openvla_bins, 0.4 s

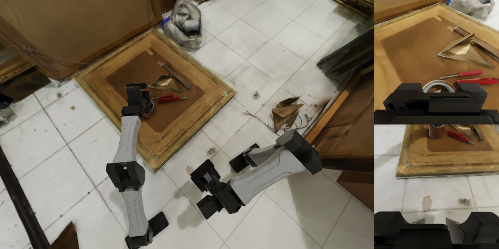R 77 245 652, -40 -22 89, 77 -61 20, 54. L -238 -116 802, -6 -44 90, 100 -8 3, 26. Camera 780, 1 -33 -94

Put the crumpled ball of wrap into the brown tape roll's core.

128 128 128 128 128 128 185 129 126 118 127 128 128 94
